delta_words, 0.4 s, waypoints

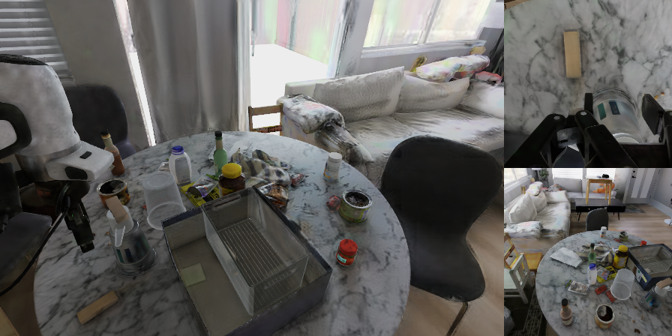R -338 427 353, -6 100 -7, -65 1 76, 52. Camera 583, 1 57 82, 100 -1 0

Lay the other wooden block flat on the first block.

R right 7 down 129 near 67 tipnear 2 ccw 3 tipleft 4 open 1
